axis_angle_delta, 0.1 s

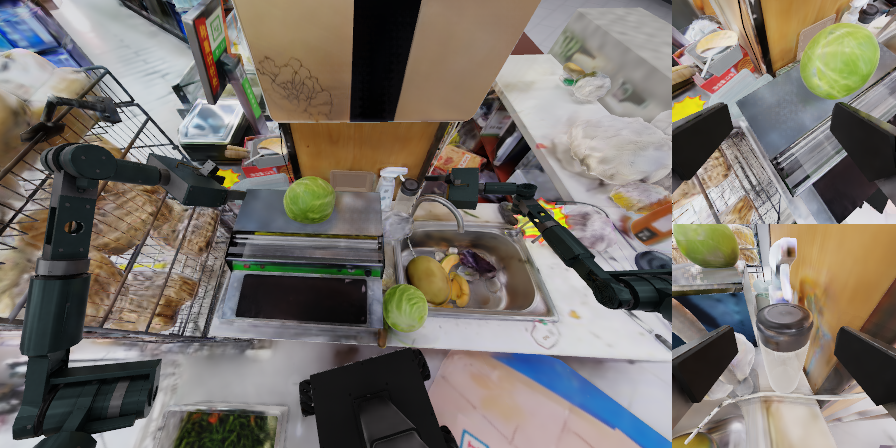R 762 -338 177, 51 81 -31, 85 -53 0, 79. L 760 284 361, 39 -48 -79, -78 -63 0, 79. Base. Camera 325 89 806, 50 -10 -86, -23 -97 -3

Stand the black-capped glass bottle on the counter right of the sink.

right position: 0.8 1.4 -0.6; rotation: -0.19 -0.07 -0.98 1.0; gripper: 8.0
left position: 0.0 0.0 0.0; rotation: -0.44 0.56 -0.70 0.1; gripper: 8.0
base: 0.0 0.0 0.0
